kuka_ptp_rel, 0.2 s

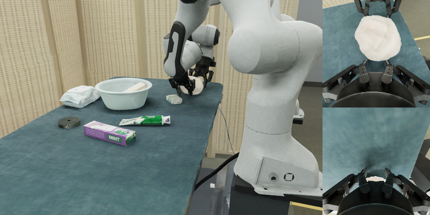R joints -25 23 -19 -135 42 134 -22, 344 -510 20, 9 43 -90, -98 20 0, 58. L joints -41 46 -17 -101 -25 161 28, 379 -360 21, -9 -43 -90, -98 20 0, 51. Camera 31 943 433, 32 -88 -34, -94 -34 -1

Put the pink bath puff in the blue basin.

R: PTP_REL {A1 -0.01, A2 0.17, A3 0.06, A4 0.08, A5 0.13, A6 0.28, A7 -0.14}
L: PTP_REL {A1 -0.04, A2 -0.01, A3 0.03, A4 0.00, A5 -0.05, A6 -0.01, A7 0.03}
